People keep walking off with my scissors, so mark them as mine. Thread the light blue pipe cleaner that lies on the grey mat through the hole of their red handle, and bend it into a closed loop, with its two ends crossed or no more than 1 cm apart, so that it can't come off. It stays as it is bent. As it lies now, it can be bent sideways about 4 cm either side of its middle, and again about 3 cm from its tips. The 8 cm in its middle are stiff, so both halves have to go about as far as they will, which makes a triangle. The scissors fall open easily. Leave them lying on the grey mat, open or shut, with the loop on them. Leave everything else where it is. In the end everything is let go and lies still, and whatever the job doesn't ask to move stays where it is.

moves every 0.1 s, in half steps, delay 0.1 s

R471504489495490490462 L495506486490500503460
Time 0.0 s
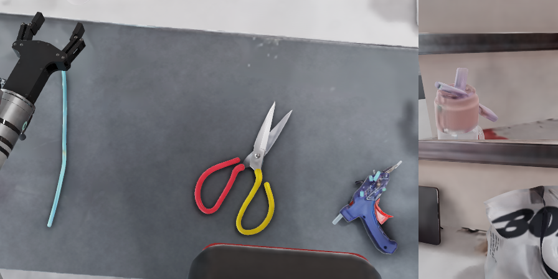C578 R581672316482561577598501522064e576658219 L416671325526530592596502472064e417657202

R445508477489480483462 L493510472478498505460
R457506484491484488474 L493508478484500507473
R461506486493484486492 L491510478484502507492
R447510477491478482500e522490503 L490514470476500505500e458478492
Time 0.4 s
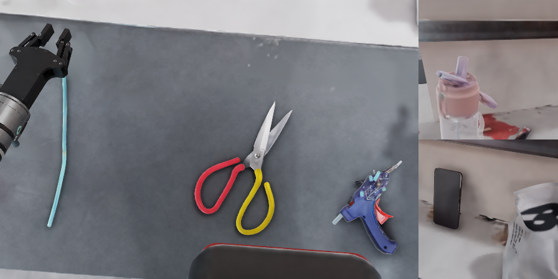C578 R573674313480567572595494532027e577658221 L416673321525540588596500473026e413655201

R457504484493482488500e524490499 L491506480486500507500e468482494
R467506484493484486500 L491510478484500509500
R447512477491476482500 L490516468476498505500
R459506484493482488500 L493506480486502507500
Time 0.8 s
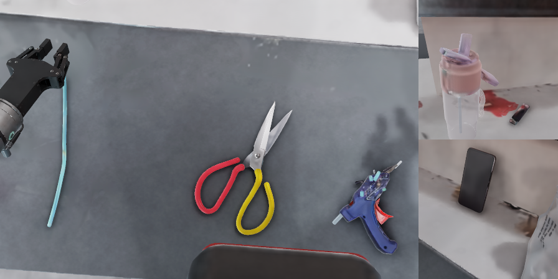C578 R562676309477573564588487546027e580656222 L414675315523553582597498474025e406652200

R463506486493482490500 L491506480486500507500
R447510479491476484500 L491512472478498505500
R459506486493482490500 L493506482486500507500
R461506488495482490500e511488519 L491506482484500507500
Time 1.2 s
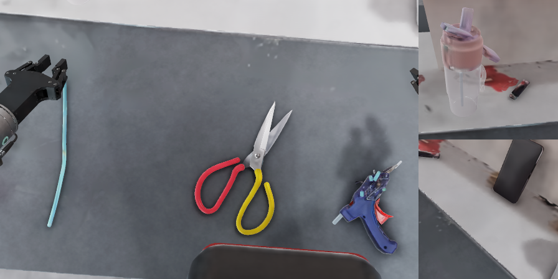C578 R553678305475579556579483559027e580655227 L412678310520564574597498475025e401648202

R447514479491474486500e510484530 L493514472476500505500
R463506484495480490500 L493506484486502507500
R465506486496480492500 L493508482486500507500
R447514479491472488500 L493516472478498505500
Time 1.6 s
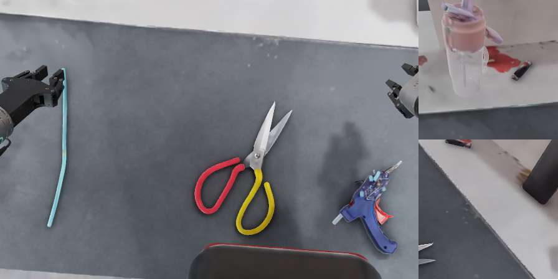C578 R544680301473583549568481571027e581653232 L411680306518573566597498476025e396645205

R459508486494480492500 L495508482486502505500
R461508486496480492500 L493508482484502507500
R447516477491472490500e502482534 L491518472476498507500
R433518474489466491500e498478542 L488518471474498507500
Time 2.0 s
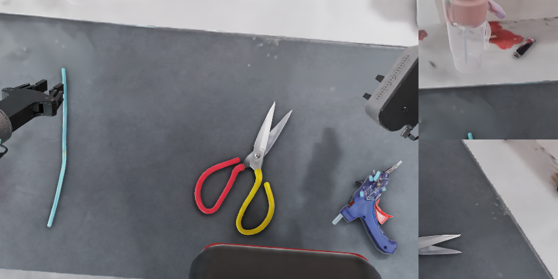C578 R535683297471587539553481583027e580651238 L410683301515582555597498477025e391641210

R439516479491468490500 L488518469474498507500
R437516477492466492500 L490520470474500507500
R435518473492464492500 L490520470474500507500
R435520473492466494500 L490520470474498507500
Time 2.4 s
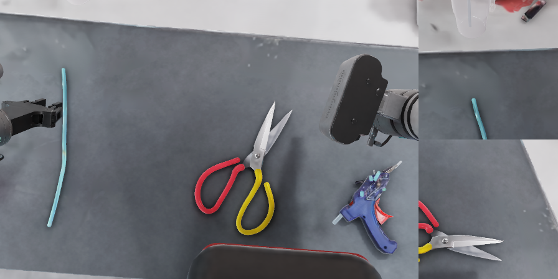C578 R522687292469592525530484594027e577647246 L407687294510592539598498480025e387637218

R435520475492466496500e480480535 L490522470474498507500
R435520475492464496500e480478535 L490522470474498509500
R441520477492464496500 L488522471474498509500
R437522477492466498500 L491522472474498507500
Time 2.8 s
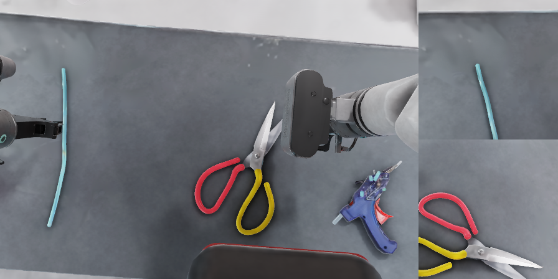C578 R509692286468594511504490599027e572644252 L406692287504598520598500482025e386634225

R435522475492466500500 L491522472474498507500
R461510484494480502500 L495512486486500505500
R467510486494482502500 L493510488488498505500
R463516486496478500500 L491516482484498505500
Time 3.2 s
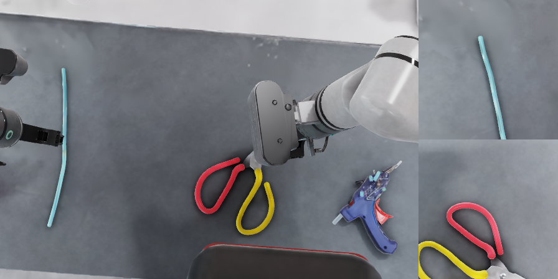C578 R500695282466594500484495599027e565642257 L404696282500600506599501483025e387633232

R459514482496480502500e483482521 L495516484484500505500
R475506489496488502500e497482516 L500508492492500502500e495484510
R486504497498490500500 L500506492494500502500e492482508
R482508495498488500500 L494506492492498504500
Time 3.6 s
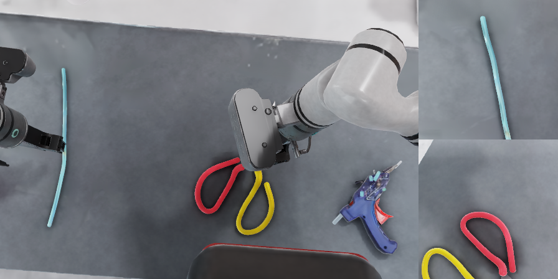C578 R494698280466594493472497596027e562640259 L403699279497600497599502484025e387631235

R480508491498490502500 L496508492492498502500
R484506493498492502500 L498506494494500502500
R486506493498492502500e497486512 L498506494494500502500
R486506495498492500500e499482514 L500506494494500502500e496488508
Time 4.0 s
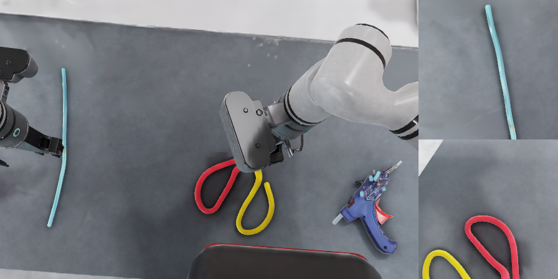C578 R490699278466593489466498594027e560639261 L402700278495600492599503485025e387630237

R490504499498494500500 L500506494e494486506
R488504499498494500500 L496504496496500502500
R492502496 L498504498
R494500496
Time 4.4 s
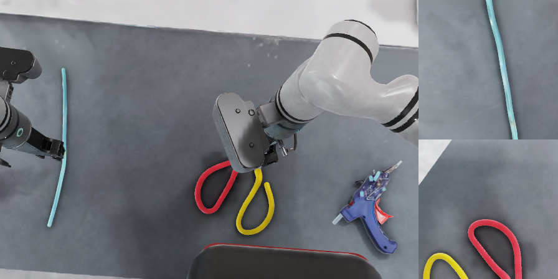C578 R488700278466593486462500592027e559637262 L402702276494599488599504485025e387629238

hold
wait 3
R473512489 L497514480
R449526481 L494528462
R449524477 L494528458
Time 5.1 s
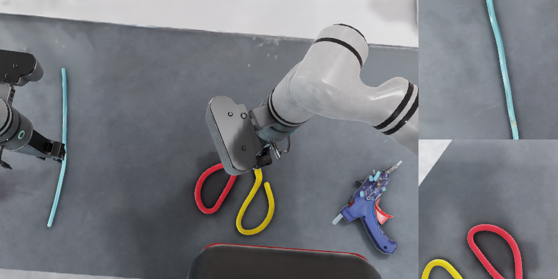C578 R485702277467593486462500592027e556637262 L402703274494599489599504484025e387629236

R455532480 L496534468
R455544482e474498499 L496544470
R463538484e482492505 L499538474
R482524495 L501526486
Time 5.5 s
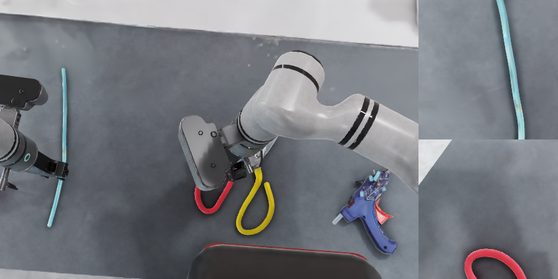C578 R475710272467593486461500592027e550638261 L401711268494599488599504485025e386633229

R496522500 L502522498
R500518498 L500518500
R500512498e507488510 L500512498
R500508500500498502492e509482514 L500508498500500498488
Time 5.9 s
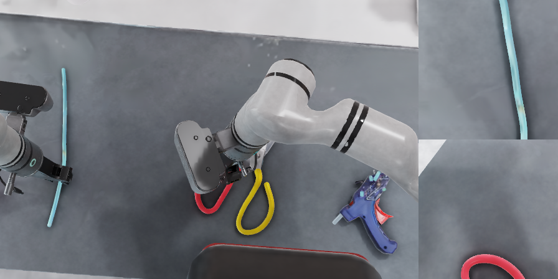C578 R474714272466593486461500592027e549638261 L401715267494599488599504485025e387634228

R502502508502500502492 L500508498500500498488
R502504506500502500489 L500506498500498500488
R502504502500500500493 L500504498500500500494
R502502502500500500483 L500502498500500500488
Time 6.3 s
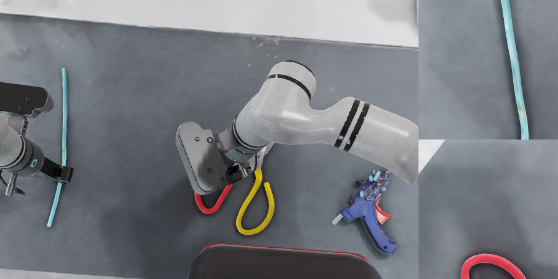C578 R474715272466593486461499592016e550636263 L401716267494599488599504485011e387635227

R500500500500500500486e502490508 L500502498500500500490
R500502500500500500492e500490508 L500502498500500500493
R500500502500500500492 L500502498500500500493
R500500502500500500492 L500500498500500500494
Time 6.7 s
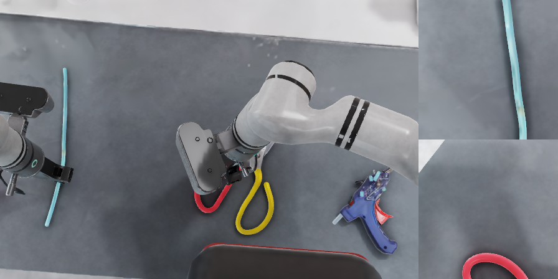C578 R474715272466593486461499592009e550635263 L401716267494599488599504485007e387635227

R500474508498502506492 L500466502500510500494
R499448514497504514492 L498434504500520500494
R499450520495506518492 L495434516502530500494
R503464522495504518492 L495450516502538500494
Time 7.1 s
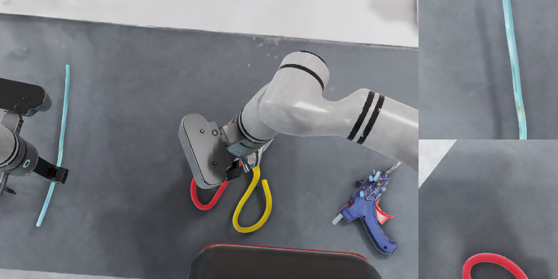C578 R473709274459590485462498592009e554635264 L401709267494599488597503475007e385631228

R501470522493506518492 L497462516502538500494
R497470520493506520492 L497468516502536500494
R499474520493506520492 L499474516502538500494
R499476522493506520492e528500497 L499476516502538500494
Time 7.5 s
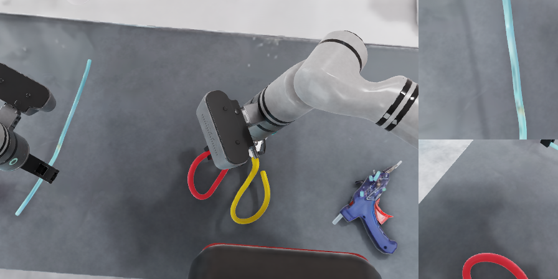C578 R473702277447583483464497593009e560636263 L401702269492599491586503449007e383626231

R499476522493506520492e526500497 L499480514502538500494
R499476522495508520492 L499482516504538500494
R497478522493508520492 L501484516502536498494
R497478520493506520492 L501486514502536498494
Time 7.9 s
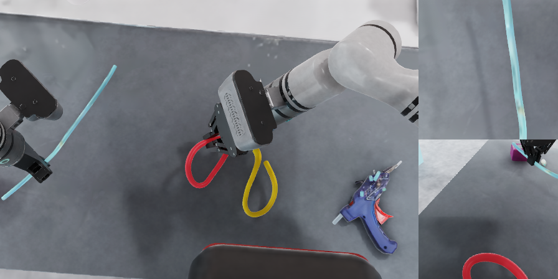C578 R473698282435574482468495595009e564637261 L401698272490599495568503427007e382623232

R497478518493506520492 L501488514502538500494
R495478516493506520492 L501488514502538500494
R495478518493506520491 L501488516502536500494
R495478518493504520492 L503490514502536500494
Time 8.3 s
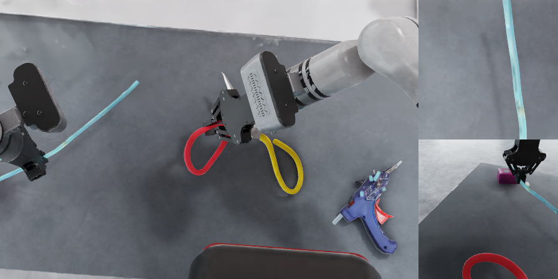C578 R473694286424563482472494596009e565639259 L401696274490599498545503411006e381620232

R497486510495504512491 L505490514502538498494
R496492502 L505492514502538498494
R494494498 L505492516504536500494
R496496500 L507492514502538500494
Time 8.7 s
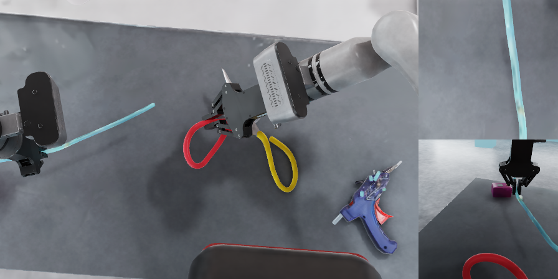C578 R473692288420557482475495597009e565640259 L402695277491600502518503402006e380618232

R496496500 L509494514502538500494
L511494515502536500494
Re502490508 L513496511502526500494
Re502490508 L513496509502516498494
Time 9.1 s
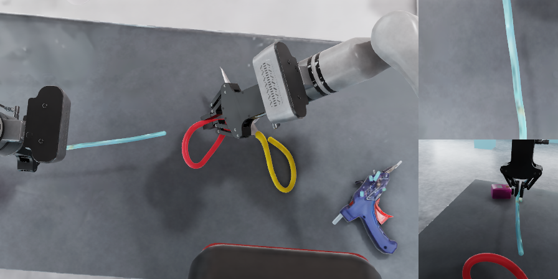C578 R472692287420556482475495597009e565640259 L404694279492600504492504400006e380616233

R502498506 L514496507502516498494
L514496507502514500494
L514496507502514500494
L510498505500510500494
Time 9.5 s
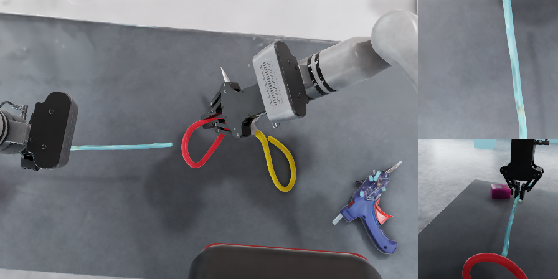C578 R472692288419556482475495597009e566639259 L406694280493600506482504402006e380616234

L506498504
L502498504
hold
hold
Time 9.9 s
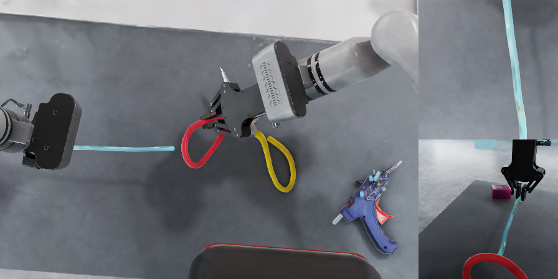C578 R472692288419556482475495597009e566639259 L407694280494600506479504402006e380616235

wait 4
R500498498 L528498501
R500496498502498498492 L556496501500496500494
L568496502
L564496503
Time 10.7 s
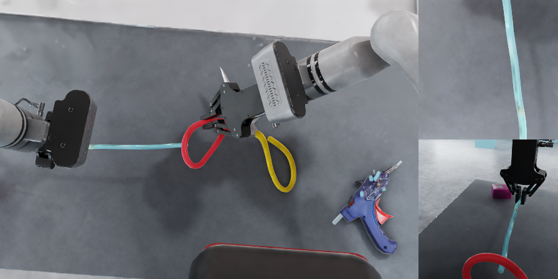C578 R472691288420557482474495596009e566639260 L414693280493600505481504402006e383618239

L564494503
L564494503
R500502500 L564496505
R500504500 L564498505500502502494
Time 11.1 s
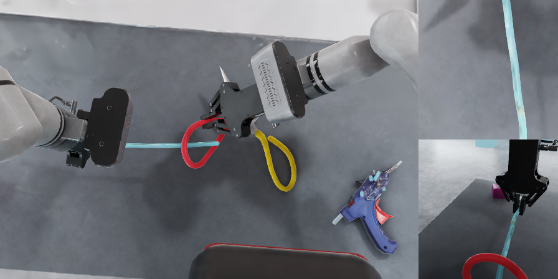C578 R472691288420557482474495596009e566638260 L427692280493600505482504402006e389621249

R500506500502500496492 L564500503
R500508498502500492492 L564502499502502502494
R500508500502500492492 L562502497502500504494
R500508502502500494492 L566502497500500504494
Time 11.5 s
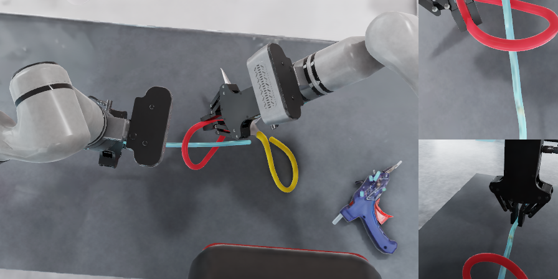C578 R472693287422560482474495596009e566638260 L439692280491599506482504402006e399623259

R500508502502500494492 L566504499500498504494e559492547
R500508502502500494492 L564504497e558486545
R500508502 L538500500
R500510502 L514500499
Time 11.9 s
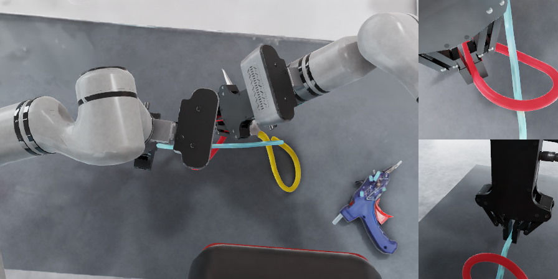C578 R472695288425564482474496596009e565637261 L451693280489599506484504401006e409623267

R500506502502500500514
R498502498500500500514 Le500490504
R498500498500500500511 Le500490504
R500502500
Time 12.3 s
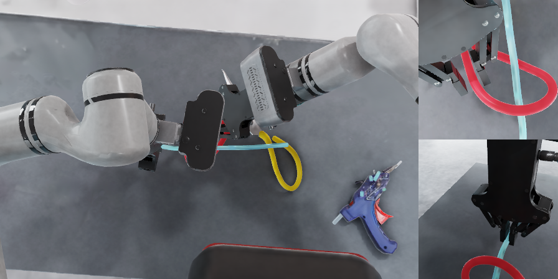C578 R472695288425564483474495596021e565637261 L452693279489599505483504402006e410622268

hold
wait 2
R516480503
R532458508
R532452496506510498500
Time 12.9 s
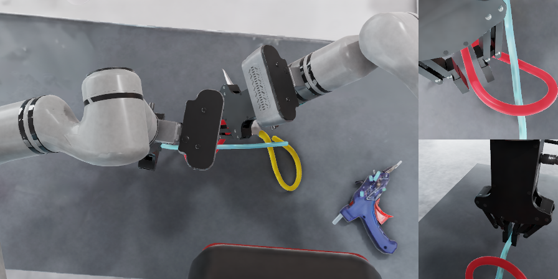C578 R474693288425564482473495596021e568637260 L452693280489599506483504401006e410622268

R523458479514522495500
R522484465520524495500 Le500486506
R523504473518524493500 Le500484506
R517508481512514495500
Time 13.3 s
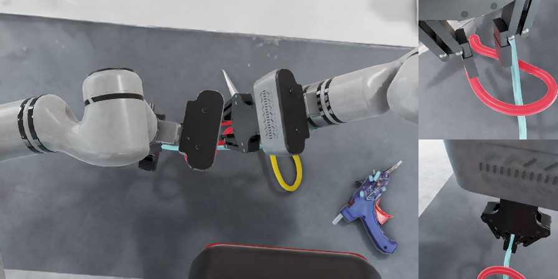C578 R478686283426567499488488599021e581637254 L452693279489599506483504401006e410621268

R510512493510508497500
R508520494506508498500
R506518492504506500500
R504514494502506500500
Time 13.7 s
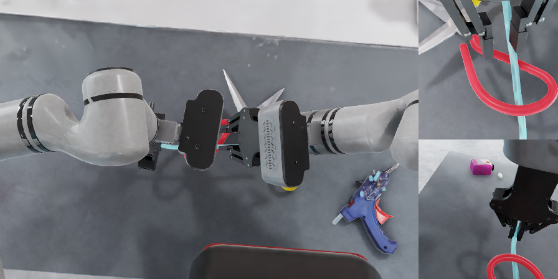C578 R480689280427568508494482598021e585640248 L452693280489599506483504401006e410620268

R504516494502504498500
R504514492502504498500
R504514492502504498500
R504516492502504498500 Le500490504
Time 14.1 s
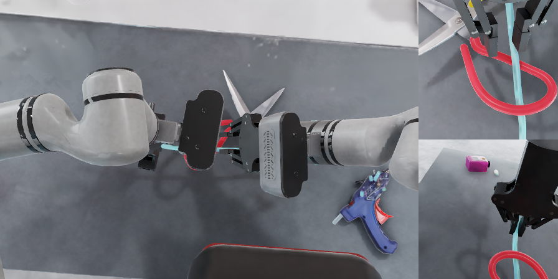C578 R480691279428568512498480598021e586642245 L452693280489599506483504401007e410620269

R504512496 Le500490504
R504506498
hold
hold
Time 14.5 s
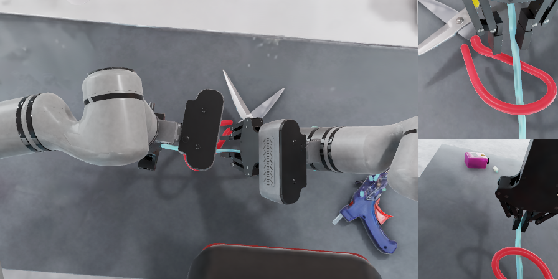C578 R480693278429569513499480598021e586644243 L452693280489599506483504401006e409619269

hold
R502496494498502502500
R501492490496504504500
R501502490494506504500
R502514492492508504500
R498524496492506504500
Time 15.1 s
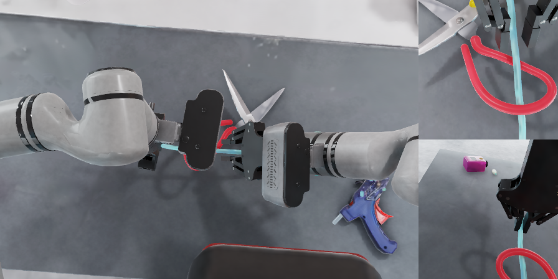C578 R481693277427567514503483599021e586645241 L452693280489599506483504401006e409619269

R496524504492504504500
R496516504494504504500
R496504500498502502479
R498500498500500502479
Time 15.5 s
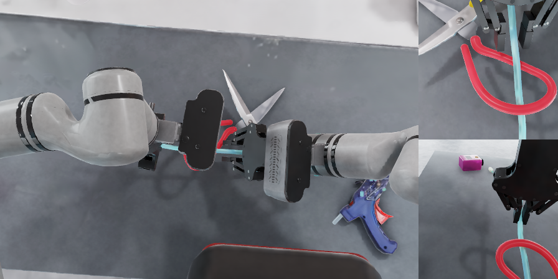C578 R481697277426566513506487599017e586646239 L452693280489599506483504401006e409619269

R498498500500500500489
R498498500500500500494
R498498500500500500494
R498498500500500500494
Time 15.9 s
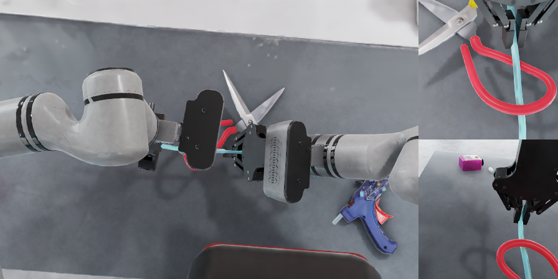C578 R480697277426566513506487599007e586646239 L452693280489599506483504401006e409619269

L500500500500500502514
L500500500500500500505
hold
hold
hold
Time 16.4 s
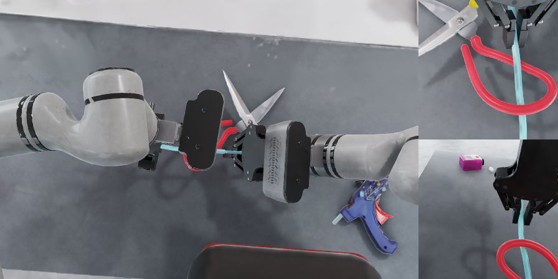C578 R480698277426567513506487599007e586646239 L452693280489599506483504401012e409619269

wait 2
R502492500500500494494 L500502500506500498500
R502488500499500490494 L500502502510502493500
R500486502501498488494 L498502500510502493500
R502488500501500488494 L496502500512500493500
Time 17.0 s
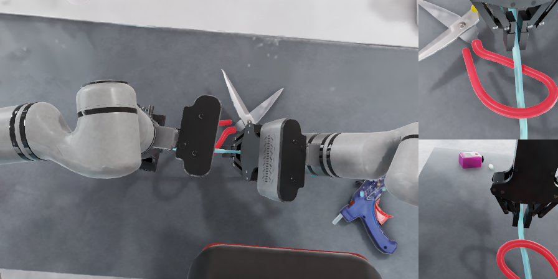C578 R480696277430570512506488599007e585645242 L452693280492599510482509402011e407619267

R502488502501500488494 L496502500512500491500
R502488500501498488494 L494504500510502493500
R500490502502498492494 L496502500506500496500
R500496500 L498502498502500498488
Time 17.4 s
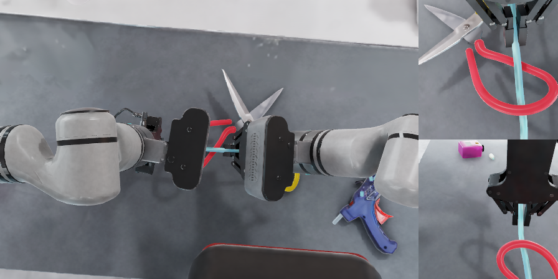C578 R481693277436575513505487599007e582643247 L452693280497598518482517403011e403620264

L498500500500500500488
L498500502500500500494
L498500500500500500494
L500500500500498500494
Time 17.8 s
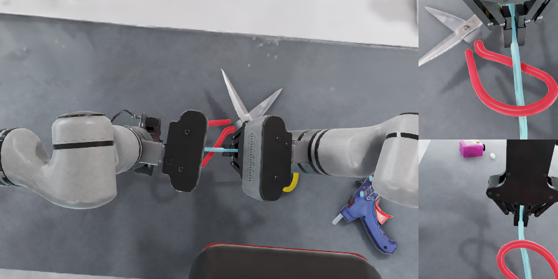C578 R481693277436576513504487599007e582643248 L452694280498598518482518403006e402621263

hold
hold
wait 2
R500502500500500500514
hold
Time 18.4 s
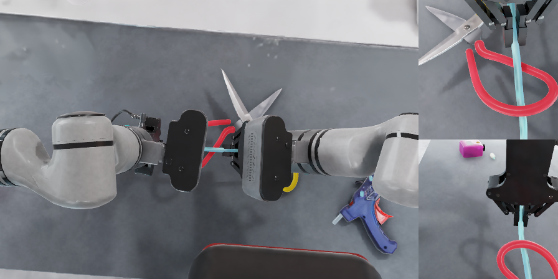C578 R481693277436576513504487599007e582643248 L452694280498598518482518403006e402621263

hold
R500500500500500500492
R500500500500500500490
R500500500500500500493
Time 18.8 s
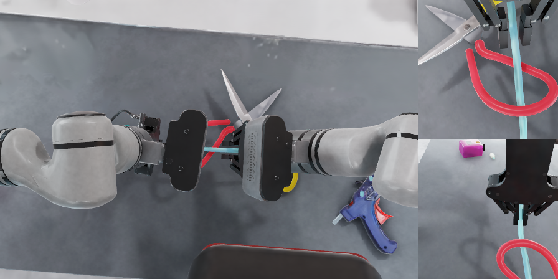C578 R481693277436576513504487599013e582643248 L451694280497598518483518403006e402621263

hold
hold
hold
hold
R498500502508488498500 L500500502500508500494
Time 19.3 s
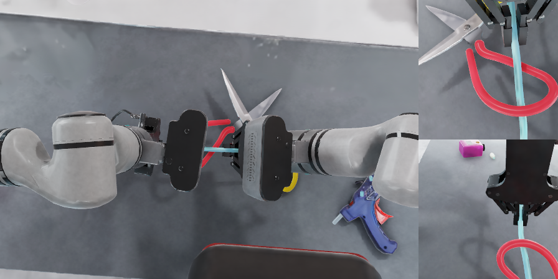C578 R481693277436576513504487599008e582643248 L452694280497598518483518403006e402621263

R498498502518476497500 L500500504500516500494
R500496504522472499500 L498500504500518500494
R500498504520470499500 L496502502500516500494
R500500506520472499500 L496502500498516500494
